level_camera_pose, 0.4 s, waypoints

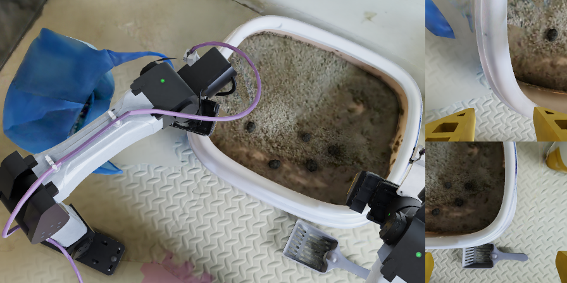R 290 833 130, 18 89 42, 91 1 -41, 93. L -36 953 307, 10 98 18, 95 -4 -31, 41. Camera 1136, 0 97 26, 100 0 0
R573708283518589542591501459093 L491738327510598518595496469041

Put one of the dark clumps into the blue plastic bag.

L508743329499598517583510446040
